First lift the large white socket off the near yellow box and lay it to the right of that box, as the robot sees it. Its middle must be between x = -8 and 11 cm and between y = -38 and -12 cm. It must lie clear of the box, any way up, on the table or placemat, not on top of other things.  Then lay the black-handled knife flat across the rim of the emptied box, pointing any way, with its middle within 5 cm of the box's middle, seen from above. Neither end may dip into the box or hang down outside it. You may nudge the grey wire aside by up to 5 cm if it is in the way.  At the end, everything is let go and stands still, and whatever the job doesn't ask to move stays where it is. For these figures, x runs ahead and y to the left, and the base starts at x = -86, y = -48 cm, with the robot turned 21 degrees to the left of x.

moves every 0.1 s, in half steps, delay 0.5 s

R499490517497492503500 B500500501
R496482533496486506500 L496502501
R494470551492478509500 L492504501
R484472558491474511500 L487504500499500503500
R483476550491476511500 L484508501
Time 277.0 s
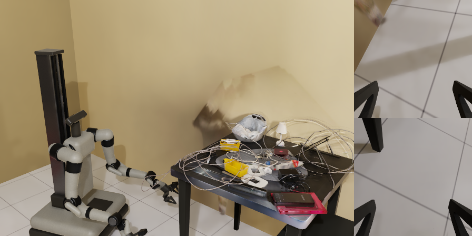C521 R452850641566566464470480407089e344797689 L499850780575566492469523408089e384797804

R482478548491476511500 L475512502500500506500e479512494
R482474553489474512500 L469512502500500506500e475514494
R485476549491476510500 L471512501
R482476546491476511500 L466516499498498507500
R479474551489474512500 L460514501499498509500
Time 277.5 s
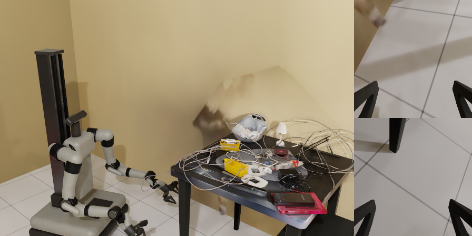C521 R452843652569567471485475404089e339796686 L498849780575566492469523408089e383797804

R484474546491476510500 L465512501498498507500
R485470543491476510500 L456516502498498507500
R478470547489474512500 L449518505499498511500
R484472546490476508500 L454516507501498508500
R482474542490476508500 L449516506501500508500
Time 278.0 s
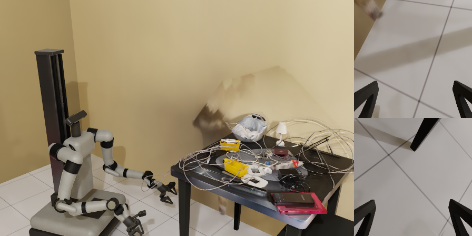C521 R449837666568571481508468406089e334793679 L492850780572568491469522408089e378799804

R477474546489474512500 L440516503499498511500
R480474541491478510500 L446518503499498511500e461510496
R484468535488478508500 L442520503499498511500e456510494
R477470544487474511500 L435518501497498511500
R482474540492476509500 L445516499497500509500
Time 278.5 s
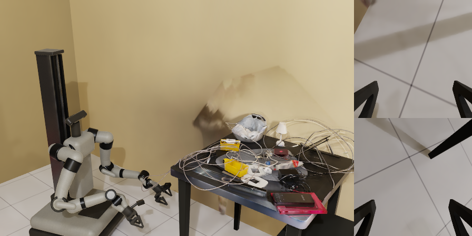C521 R446830679567574491528463411089e333787672 L484852779569572491468518407089e372801805

R485470530490478508500 L439520501497500511500
R478470535487474511500 L430518500496498514500
R480476536491478510500e525442473 L444518502497498511500
R487468525489478506500e529436473 L441520505499498511500
R481466532486474509500 L432516504497498511500
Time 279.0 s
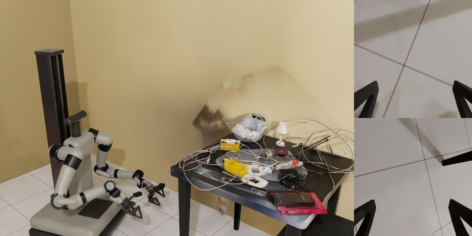C521 R440823694561580500551461424089e336777664 L470855780563577491468515406089e361804806

R482476527491480510500 L444514502499498511500
R487466525491478505500 L439522508500498513500
R482464534488472508500 L434516503499500511500
R483476525490480508500e528434490 L448514503499500509500
R494464521491480505500e532428494 L444518504499498511500
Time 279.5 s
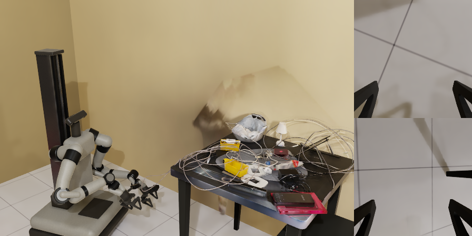C521 R435817704554584506569460440089e342765658 L456857779557581488467510406089e352804807

R486460528488472508500 L442512503499498511500
R480452541487464513500 L431516502499498511500
R486446540488462508500 L431520502500498513500
R490444533488464508500 L441516501499500511500
R486448528487464511500 L451512499499500509500
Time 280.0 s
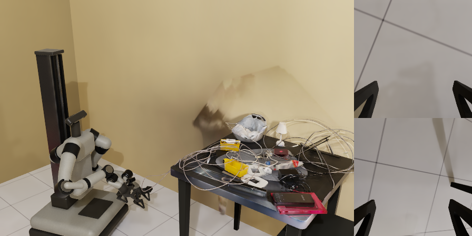C521 R430811713546588510582462458089e348751655 L443860779551585487467505406089e343804808

R489446525486464509500e516404518 L458510499498500507500
R492444522486464509500e511404520 L462508500498500507500
R495442510485466511500 L475508500
R496442508487466511500 L483506499
R498442501487466511500 L489504499
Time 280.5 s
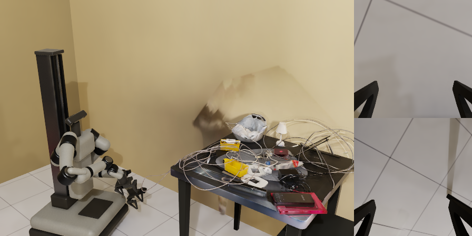C521 R425802721533593513594469484089e354734656 L431863779545588487468502405089e335802808

R504438492487466511500 L492502501
R511434482486466509500 L494502500
R511436475486468509500e484450514 L496502499
R508460478489482506500e489462512 L494504500
R508464480494488506500 L494502502
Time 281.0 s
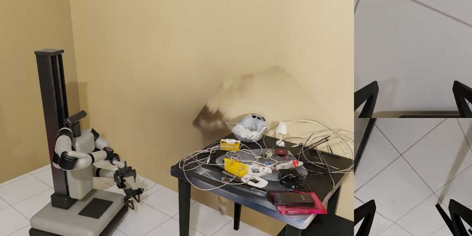C521 R420788728517598512595480522089e356713660 L425864779542590486468500405089e331801809

R505468484494486508500 L494502502
R508466480494486506500
R505472484493488504500
R503480489497492503500
R504484488497496503500
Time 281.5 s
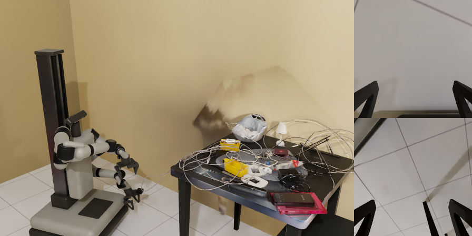C521 R422774725508600506587490548089e353703663 L424864779541590486468500405089e331801809

R503484489497496505500
R504484488497496503500
R503484491499496503500e497484509
R503486491497496503500e497482509
R505486490497496503500
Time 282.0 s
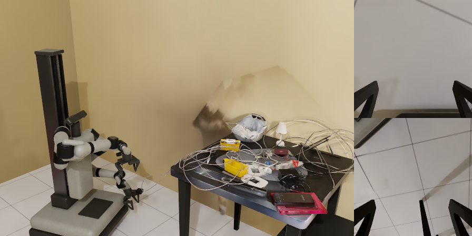C521 R423768723503600503581496559089e353701663 L424864779541590486468500405089e330801809

R501492497
hold
hold
hold
hold
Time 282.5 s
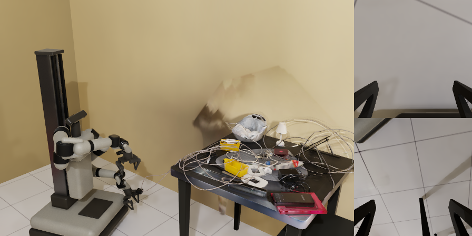C521 R424765720501600501579499562089e352699664 L424864779541590486468500405089e330801809

R498486501e500486500 L500486500e503488497
R500472500e500472500 L500472500e503474497
R500460500e500460500 L502460499e503462497
R500456500e500456500 L502456499e503458497
R500456500e500454500 L500456500e504456499
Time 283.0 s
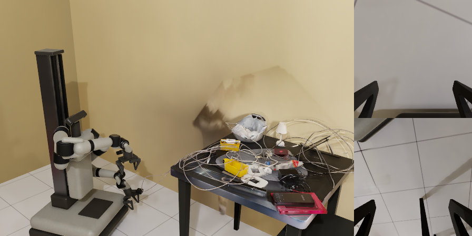C521 R424764720500600500578500562089e352698664 L424864779541590486468500405089e330800809

R500456500e500454500 L500456500e504456499
R500456500e500454500 L501456497e504456499
R500456500e498456501 L502456499e503458497
R500456500e498456501 L502456499e503458497
R500456500e497456499 L502458499e504458499
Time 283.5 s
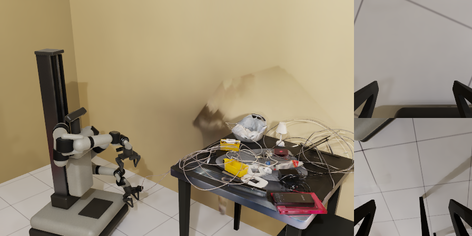C521 R424758720500600500578500562089e352693664 L424858779541590486468500405089e330795809

R500456500e499456498 L502456499e504456499
R500456500e499456498 L502456499e504456499
R500456500e500456500 L502456499e504456499
R500456500e498456501 L502456499e503458497
R499456498e497456499 L502456499e503458497
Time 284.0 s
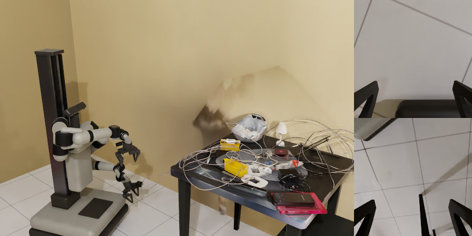C521 R424750720500600500578500563089e352684664 L424850779541590486468500405089e330786809

R500458500e499456498 L502456499e504456499
R499458498e499456498 L500456500e504456499
R499456498e497456499 L502456499e504456499
R499456498e497456499 L502456499e503458497
R499456498e497456499 L502456499e503456497
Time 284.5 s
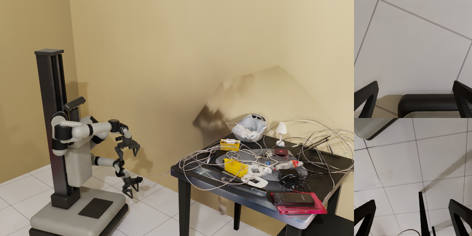C521 R424741720500600500578500563089e353675664 L424841779541590486468500405089e330778809

R499458498e497456499 L500458500e504456499
R499456498e497454499 L502456499e504456499
R499456498e497456499 L502456499e503458497
R500456500e497456499 L502456499e503458497
R499458498e497456499 L500458500e504456499
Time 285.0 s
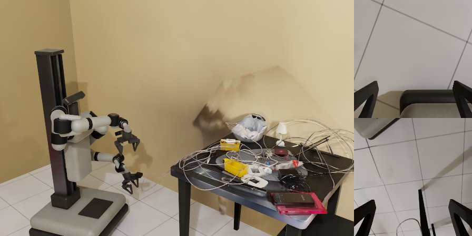C521 R424732720500600500578500563089e353666664 L424832779541590486468500405089e330769809

R499458498e497456499 L502456499e504456499
R499458498e497456499 L502456499e504456499
R500456500e497456499 L502456499e503456497
R499456498e497456499 L502456499e503458497
R499456498e497456499 L502456499e504458499
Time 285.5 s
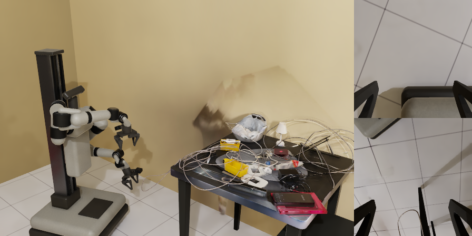C521 R424723720500600500578500563089e353657664 L424823779541590486468500405089e330760809

R499458498e497456499 L502458499e504456499
R499458498e499456498 L502456499e504456499
R500456500e497456499 L502456499e504456499
R500456500e497456499 L502456499e504458499
R499456498e497456499 L502456499e503458497
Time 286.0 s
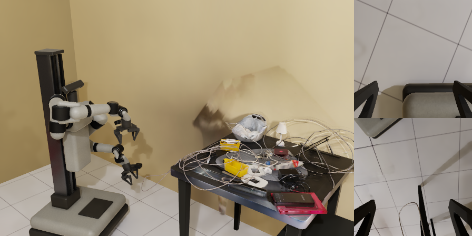C521 R424714720500600500578500563089e353649664 L424815779541590486468500405089e330751809

R499458498e497456499 L502456499e503456497
R499458498e499456498 L502456499e504456499
R500456500e497456499 L502456499e504456499
R499456498e497456499 L502456499e504458499
R499456498e497456499 L502456499e503458497
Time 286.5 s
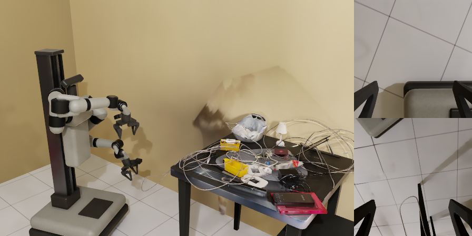C521 R424706720500600500578500563089e353640664 L424806779541590486468500405089e330742809

R499456498e497456499 L502456499e503456497
R499456498e497456499 L502456499e504456499
R499456498e497454499 L500456500e504456499
R499456498e497456499 L502458499e504458499
R499456498e497456499 L502458499e503458497
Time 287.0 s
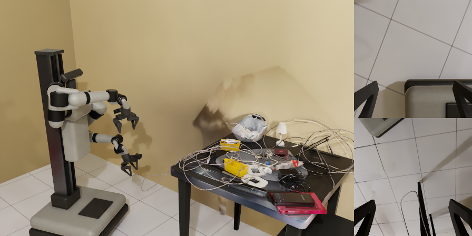C521 R424697720500600500578500563089e353631664 L424797779541590486468500405089e330734809

R499458498e497456499 L502456499e503456497
R499458498e497456499 L502456499e504456499
R499456498e497456499 L502456499e504456499
R500456500e497456499 L502456499e504458499
R500456500e497456499 L502456499e503458497
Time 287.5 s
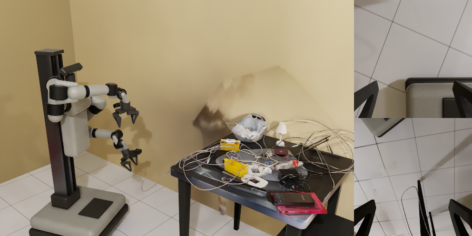C521 R424689720500600500578500563089e353623664 L424789779541590486468500405089e330726809

R499456498e497456499 L502456499e503456497
R499456498e497456499 L502456499e504456499
R499456498e497456499 L502456499e504456499
R499456498e497456499 L500458500e504456499
R499456498e497456499 L502456499e504456499
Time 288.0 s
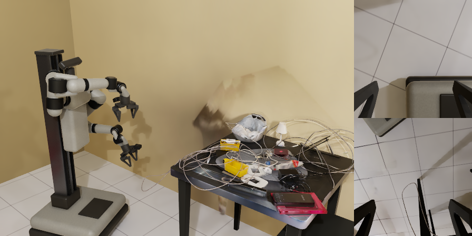C521 R424680720500600500578500563089e353615664 L424780779541590486468500405089e330717809

R499456498e497456499 L502456499e503458497
R499456498e498456501 L502456499e503458497
R500468500e500468500 L502470499e504468499
R500482500e500482500 L502482499e504482499
R500494500e500492500 L500494500e504492499
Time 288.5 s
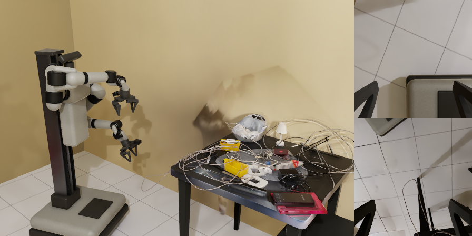C521 R424671720500600500578500563089e353605664 L424771779541590486468500405089e330708809

Re499496498 Le503496497
Re499496498 Le503496497
Re499496498 Le503496497
hold
hold
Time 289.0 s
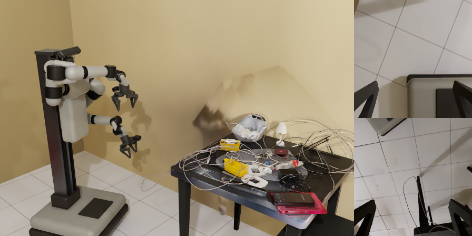C521 R424664720500600500578500563089e353599664 L424765779541590486468500405089e330701809

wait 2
B505501500
B510503500
B514504500
B518505500
B519505500
B519505500
B519505500
B519505500
B519505499
B519505499
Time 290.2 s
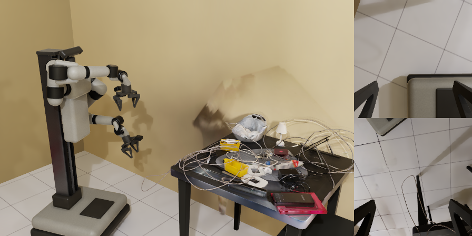C521 R428664720500600500578499562089e356599664 L427765779541590486468500405089e333701809

B519505499
B519505500
B519505500
B519505500
B519505500
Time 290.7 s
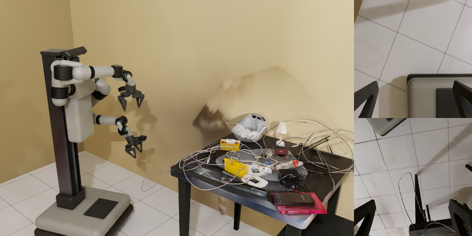C521 R433664719500600500578499562089e361599664 L433765779541590486468500405089e339701808

B519505500
B519505499
B519505499
B520505500
B520505500
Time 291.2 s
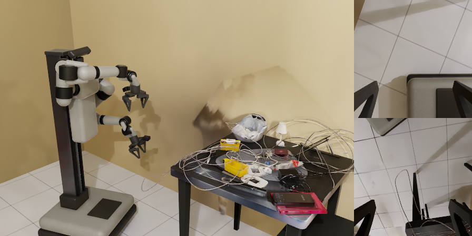C521 R440664719500600500578499562089e367599663 L439765778541590486468500405089e345701808

B520505500
B519506499
B519506499
B519506500
B519505500
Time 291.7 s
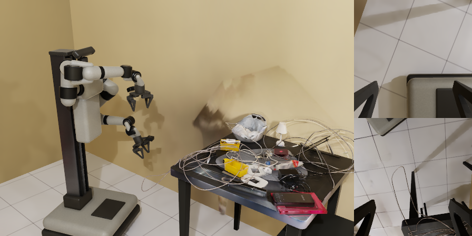C521 R446664718500600500578499562089e374599663 L446765777541590486468500405089e352701807

B519505499
B519505499
B519505499
B519505500
B519505500
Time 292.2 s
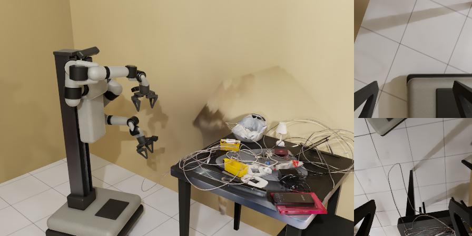C521 R452664718500600500578499562089e380599662 L452765777541590486468500405089e358701807

B519505499
B519505499
B519505499
B520505500
B520505500
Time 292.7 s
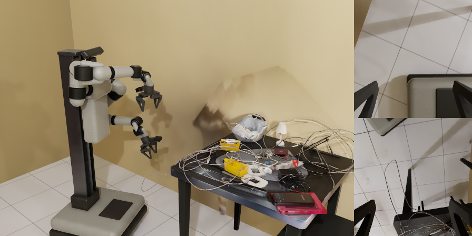C521 R459664717500600500578500562089e387599661 L458765776541590486468500405089e365701806

B520505499
B519505499
B519505500
B519505500
B519505499
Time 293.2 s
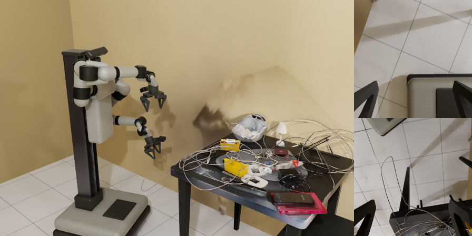C521 R465664716500600500578500562089e393599661 L465765775541590486468500405089e371701805

B519505499
B519506499
B519506499
B519506500
B519505500
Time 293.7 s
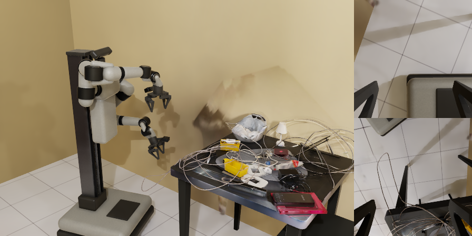C521 R472664715500600500578500562089e399599660 L471765774541590486468500405089e377701805

B519505499
B519505499
B519505500
B519505500
B519505499
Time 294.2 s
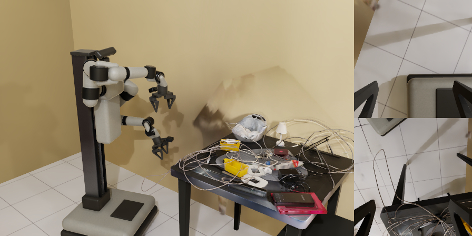C521 R478664715500600500578500562089e405599660 L477765774541590486467500405089e384701804

B520505499
B520505500
B520505500
B519505499
B519505499
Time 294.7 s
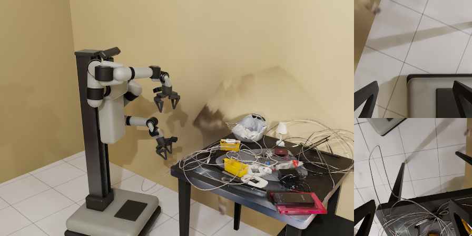C521 R484664714500600500578500562089e412599659 L484765773541590486467500405089e390701804

B519505499
B519505499
B519505500
B519505500
B519505500
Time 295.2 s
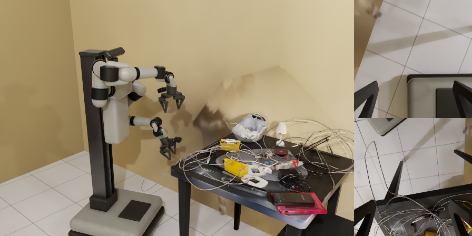C521 R490664713500600500579500562089e417599658 L490765772541590486467500405089e396701803

B519505499
B519506499
B519506500
B519506500
B519505499
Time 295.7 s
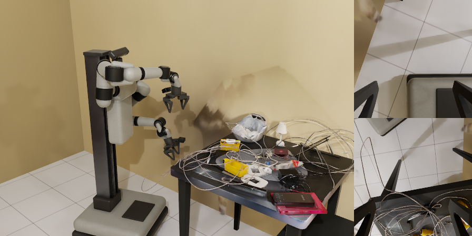C521 R497664712500600500579500562089e424599658 L496765772541590486467500406089e403701802

B519505499
B519505499
B519505500
B520505500
B520505499
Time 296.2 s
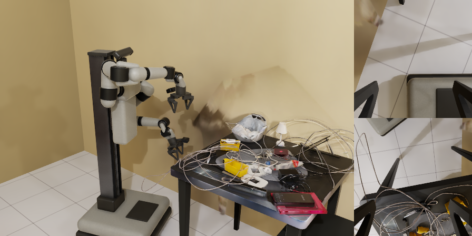C521 R503664712500600500579500562089e430599657 L503765771541590486467500406089e409701802

B520505499
B519505499
B519505500
B519505500
B519505500
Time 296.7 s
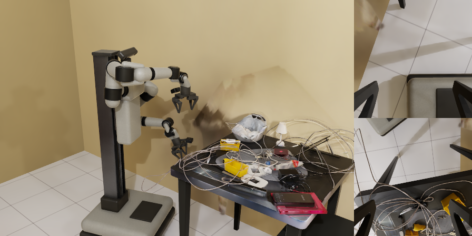C521 R509664711500600500579500562089e436599656 L509765770541590486467500406089e415701801

B519505499
B519505499
B519505499
B519505499
B519505500
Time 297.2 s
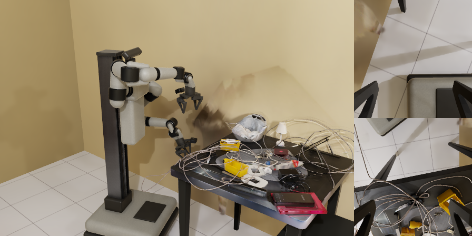C521 R515664710500600500579500562089e442599656 L515765770541590486467500406089e421701800

B519505500
B519506499
B519506499
B519506499
B520505500
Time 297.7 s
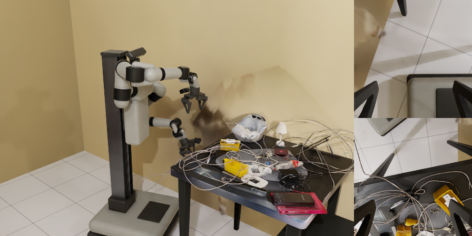C521 R521664709500600500579500561089e449599655 L522765769541590486467500406089e428701800

B520505500
B520505499
B519505499
B519505499
B519505500
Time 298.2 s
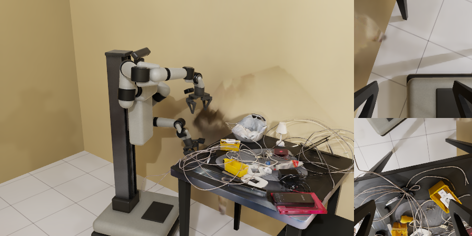C521 R528664709500600500579500561089e455599654 L528765768541590486467500406089e435701799

B519505500
B519505499
B519505500
B519505500
B519505499
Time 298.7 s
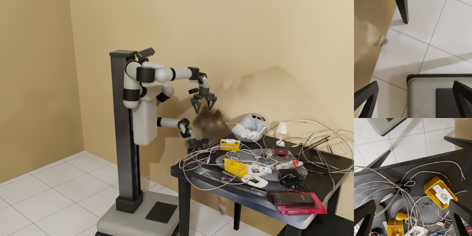C521 R534664708500600500579500561089e461599654 L534765767541590486467500406089e441701798

B519505499
B519505500
B519505500
B519505499
B519505499
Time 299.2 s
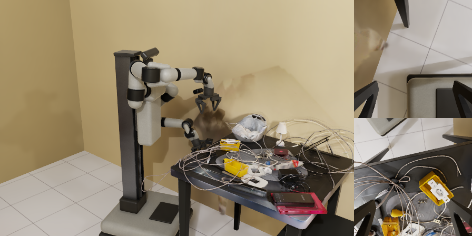C521 R540664707500600500579500561089e467599653 L541765766541590486466500406089e447701798

B519506499
B515504500
B510503500
B505502500
hold
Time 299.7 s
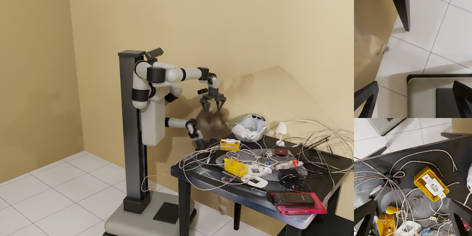C521 R546664706500600500579500561089e473599652 L547765766541590485466500406089e453701797

hold
hold
R508508497500492500461
R516518497501484497461
R529534492501474497475
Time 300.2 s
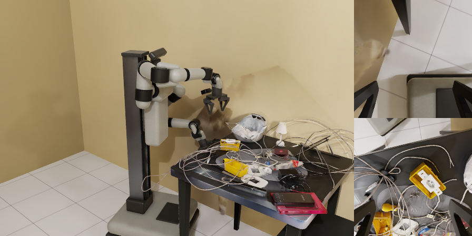C521 R551664706500600500579500561089e478599652 L551765765541590485466500406089e458701797

R536544494501468497495
R542550493502464499500
R543550495502460499500e546536509
R545552495504460499500e547536513
R543552495501460497500
R541554496502460499500
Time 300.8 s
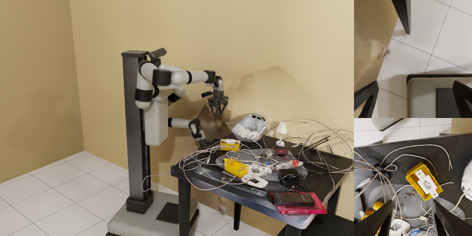C521 R554669704501600500570499571048e481602651 L551765765541590485466500406089e458701797

R540550499504460499500
R526532501504476499500
R515532505503486501500
R512530504502488499500
R515532501501490497500
